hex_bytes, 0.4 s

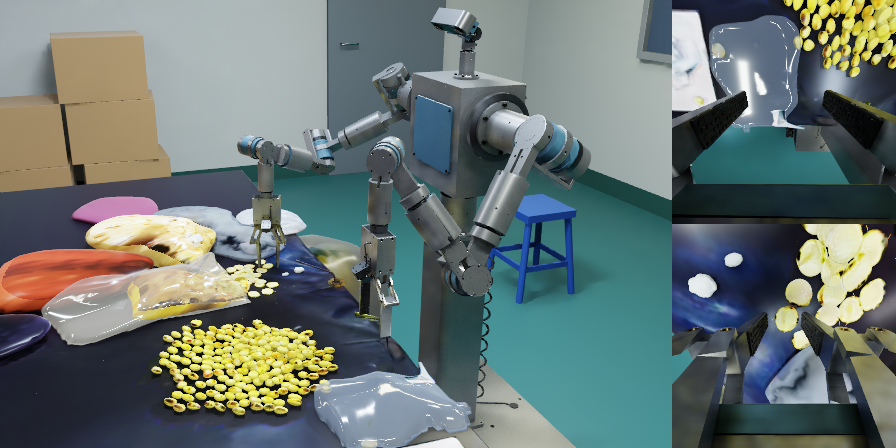R -206 858 1999, 0 100 0, -100 0 1, 46. L 79 710 1320, -2 100 0, -36 -1 93, 93. Camera 870, 0 34 94, 100 0 0

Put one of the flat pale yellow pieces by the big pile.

7FC7E77F580B7FF802A9580080080080080080000A
